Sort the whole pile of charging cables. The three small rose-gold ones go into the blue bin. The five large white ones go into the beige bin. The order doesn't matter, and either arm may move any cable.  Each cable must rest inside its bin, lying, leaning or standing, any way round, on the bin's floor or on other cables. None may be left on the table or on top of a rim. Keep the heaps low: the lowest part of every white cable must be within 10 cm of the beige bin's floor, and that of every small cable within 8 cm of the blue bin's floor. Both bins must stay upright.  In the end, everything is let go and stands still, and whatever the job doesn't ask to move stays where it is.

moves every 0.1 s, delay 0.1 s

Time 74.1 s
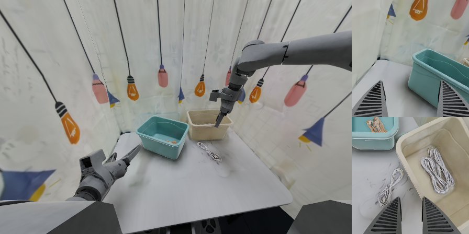C533 R567598377493599513545492589050e614509302 L441605334498536593594470514119e459563172 E500533

R507537443491522499514
R505541450493522498511
R505552458494522498511
R506565463493521497507
R504563474494515498500
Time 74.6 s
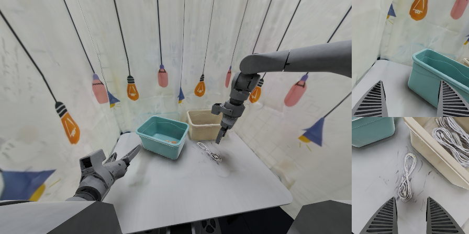C533 R568615357497600503570500571070e616512301 L441605334498536593594470514119e459563172 E500533

R501549489498507499500e497505503
R497525495e497497502
R494502503
R497498502
R498498501
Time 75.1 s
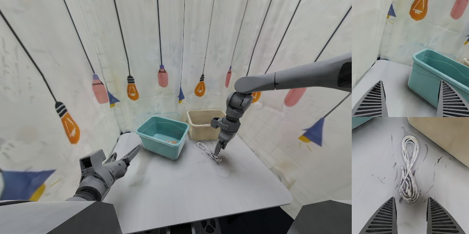C533 R569631352498600500577501564071e616515301 L441605334498536593594470514119e459563172 E500533

R498498501
hold
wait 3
R500510499
R499520499499499500500
R500532497
